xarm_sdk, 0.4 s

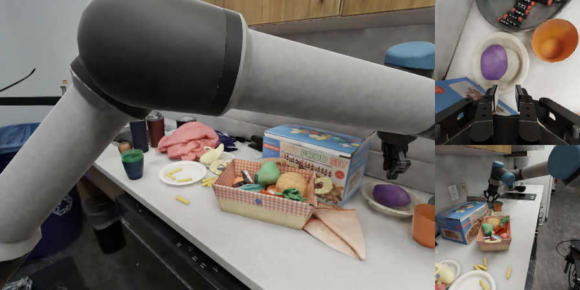R 834 -266 152, 36 -3 -93, -83 -47 -30, 26. Camera 167 -342 431, 63 68 -37, 73 -69 -2
arm.set_servo_cartesian([833.7, -265.7, 152.5, -162.0, -11.1, -63.8])
arm.set_gripper_position(257)

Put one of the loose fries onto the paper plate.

arm.set_servo_cartesian([808.2, -265.9, 166.2, -161.7, -11.0, -63.8])
